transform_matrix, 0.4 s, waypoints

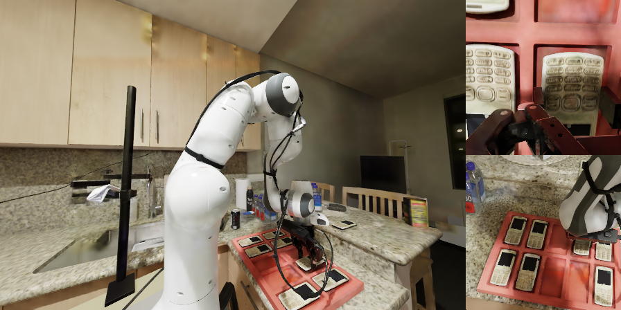R 490 -50 38, 3 -2 -100, 29 96 -1, 55. Camera -126 -287 467, 65 76 5, 76 -65 -1
matrix: -0.958 0.286 0.034 0.490 0.286 0.958 -0.019 -0.050 -0.037 -0.008 -0.999 0.038; gripper: 0.055

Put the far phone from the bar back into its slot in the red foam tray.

matrix: -0.958 0.286 0.033 0.489 0.286 0.958 -0.018 -0.050 -0.036 -0.008 -0.999 0.032; gripper: 0.040
